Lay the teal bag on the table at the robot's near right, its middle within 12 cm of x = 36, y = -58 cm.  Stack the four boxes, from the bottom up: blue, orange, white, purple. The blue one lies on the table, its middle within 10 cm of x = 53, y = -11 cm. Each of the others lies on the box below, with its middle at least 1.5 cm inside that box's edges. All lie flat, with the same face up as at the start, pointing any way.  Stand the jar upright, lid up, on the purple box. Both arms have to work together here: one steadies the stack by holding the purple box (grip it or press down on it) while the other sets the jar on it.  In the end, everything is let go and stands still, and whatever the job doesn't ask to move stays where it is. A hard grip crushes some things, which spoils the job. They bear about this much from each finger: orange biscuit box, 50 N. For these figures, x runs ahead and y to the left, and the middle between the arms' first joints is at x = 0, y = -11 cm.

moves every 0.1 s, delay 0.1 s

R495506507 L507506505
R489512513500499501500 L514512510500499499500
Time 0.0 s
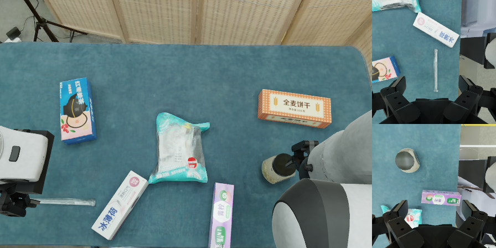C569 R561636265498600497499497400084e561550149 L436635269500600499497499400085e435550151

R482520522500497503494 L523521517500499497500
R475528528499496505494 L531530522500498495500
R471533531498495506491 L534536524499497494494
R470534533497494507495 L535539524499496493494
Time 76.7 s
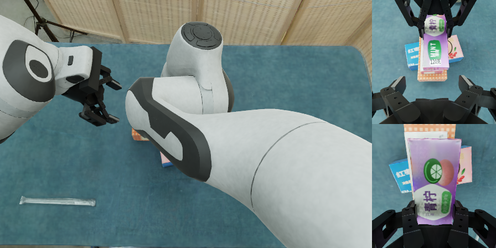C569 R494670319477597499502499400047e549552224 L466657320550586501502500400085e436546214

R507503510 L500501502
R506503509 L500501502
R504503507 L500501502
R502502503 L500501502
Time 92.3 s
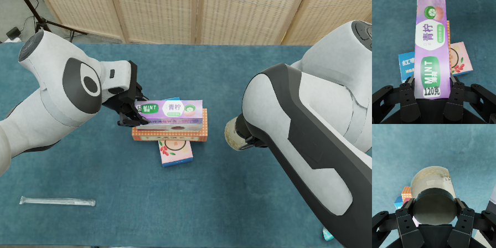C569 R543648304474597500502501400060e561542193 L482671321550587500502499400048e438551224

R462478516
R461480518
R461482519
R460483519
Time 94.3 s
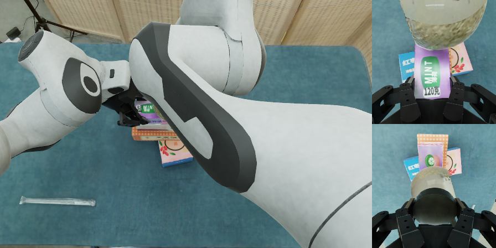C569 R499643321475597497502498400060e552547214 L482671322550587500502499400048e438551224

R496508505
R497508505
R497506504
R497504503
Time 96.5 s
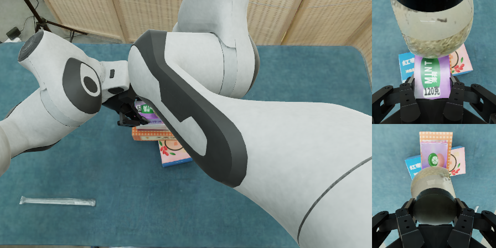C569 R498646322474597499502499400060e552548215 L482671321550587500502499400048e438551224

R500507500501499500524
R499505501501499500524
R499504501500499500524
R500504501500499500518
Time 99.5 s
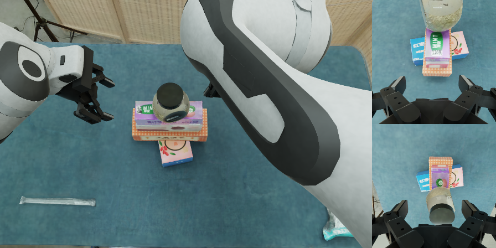C569 R519631326475597502502502400084e557545209 L461658323550586505507502400085e435547215

R519493487 L478493493498505501500
R518493488 L478493494498504500500
R514494488 L482494495497504500500
R511494488 L484495495497504500500
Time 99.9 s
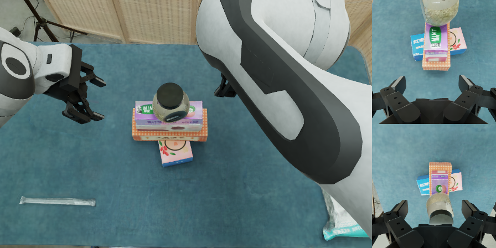C569 R525630326475597502502502400084e558545208 L455656322550586505506502400085e434546213

R509494488 L486496496498505500500
R509494488 L487495497498505500500
R510493488 L486495497498505500500
R510493488 L485495497498504500500
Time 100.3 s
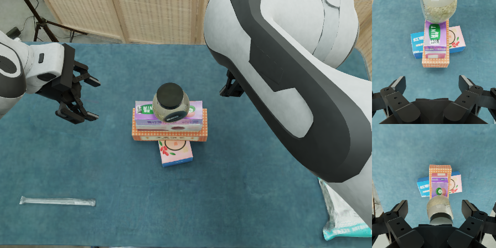C569 R527630326475597501502502400084e558545208 L453655321550586505506502400085e434546213

R509494488 L487496497498504500500
R506494488 L489497497497504500500
R504495488 L492498497497505500500
R502495487 L494499498497505500500
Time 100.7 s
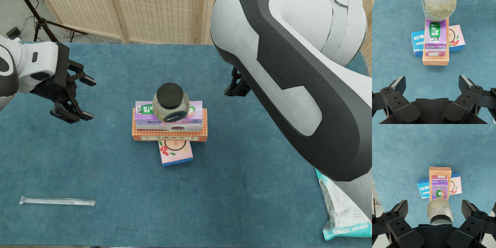C569 R530630326475597502502502400084e558545208 L451654321550586505506502400085e433546212

R502495487 L494499498498504500500
R501495488 L494500498498504500500
R501495488 L495500499498504500500
R501495490 L496501500
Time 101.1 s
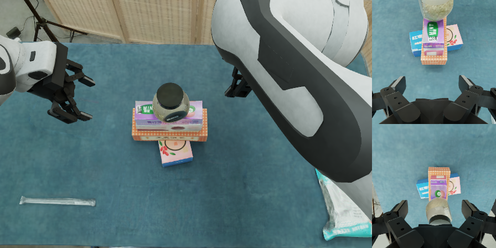C569 R530629325475597501502501400084e558545207 L450653320550586503504501400085e433546212

R501496493 L499502502
R500498496 L501503503
L502504503
R498501500 L502503502
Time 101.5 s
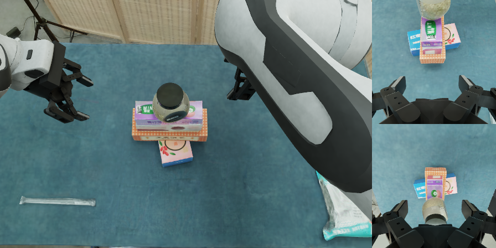C569 R531628323475597499503500400084e559544206 L449653320550586501502500400085e432546213

R498501501 L502501501
R498501502
R499500502
R499500502
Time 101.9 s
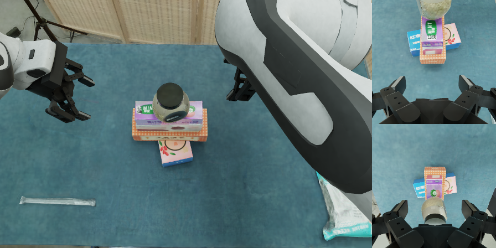C569 R530628322475597499503500400084e559544205 L449654321551586500501499400085e432546214

R499500502
R500500502
R500500502
R500500502
R500500502
R500500502
R500500502
R500500502
R500500502
R500500502
R500500502
R500500502
R499500502
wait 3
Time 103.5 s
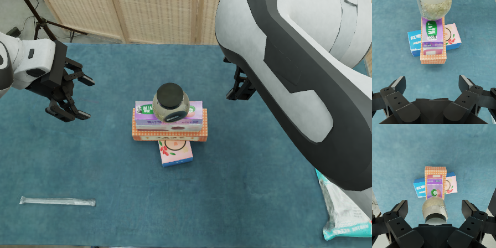C569 R530628323474597499503500400084e559544206 L449653321550586501501500400085e432546214

done
